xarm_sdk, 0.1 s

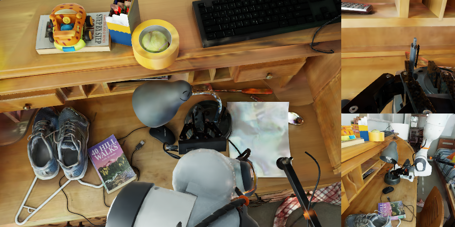R 610 -172 122, 96 2 -27, 2 -100 0, 31. Camera 244 -69 1115, 36 -1 -93, -4 -100 0
arm.set_servo_cartesian([609.7, -172.4, 121.8, 179.1, -74.2, 2.0])
arm.set_gripper_position(293)

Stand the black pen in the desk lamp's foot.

arm.set_servo_cartesian([564.7, -170.6, 159.0, 179.3, -74.1, 2.6])
arm.set_gripper_position(298)
